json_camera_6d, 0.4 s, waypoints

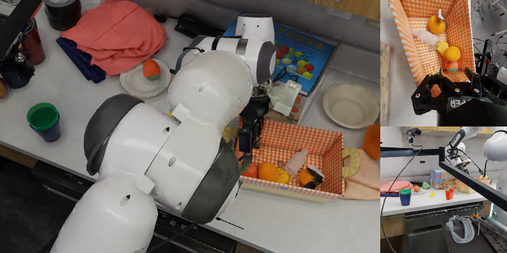R 153 68 1121, 4 89 46, -38 44 -81, 70. Camera 1060, 0 -55 -84
{"arm": {"position": [0.153, 0.068, 1.121], "rotation": [0.925, 0.141, -0.353, -0.378, 0.440, -0.814], "gripper": 0.070}}

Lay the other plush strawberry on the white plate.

{"arm": {"position": [0.157, 0.119, 1.146], "rotation": [0.933, 0.109, -0.342, -0.353, 0.452, -0.819], "gripper": 0.070}}
